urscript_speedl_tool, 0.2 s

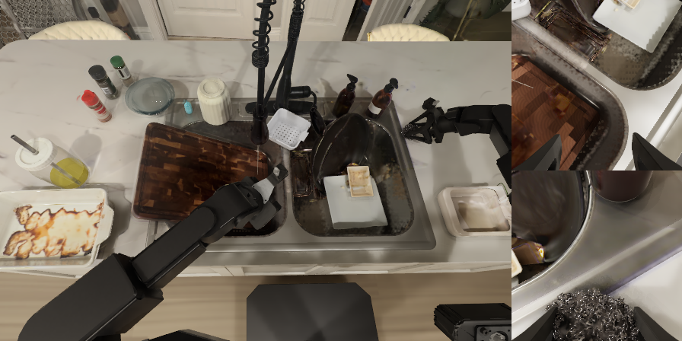R 534 747 515, -56 76 31, 48 0 88, 51. L 35 613 214, 44 82 35, 63 0 -78, 50. Camera 950, 1 90 43, 100 -1 0

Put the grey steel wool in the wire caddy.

speedl(in_tool([-0.005, 0.006, 0.000, -0.03, -0.02, 0.02]), a=5) # right
rq_move(146) # right
speedl(in_tool([0.000, 0.000, 0.000, 0.00, 0.00, 0.00]), a=5) # left
rq_move(128) # left
